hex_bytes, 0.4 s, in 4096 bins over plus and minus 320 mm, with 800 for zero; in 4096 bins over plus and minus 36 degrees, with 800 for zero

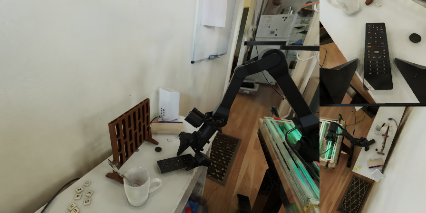R 105 480 513, -57 80 -18, -30 0 95, 86. Camera 502, 0 41 91, 100 -1 0

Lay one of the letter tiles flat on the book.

8C18736E37DD79082D88B
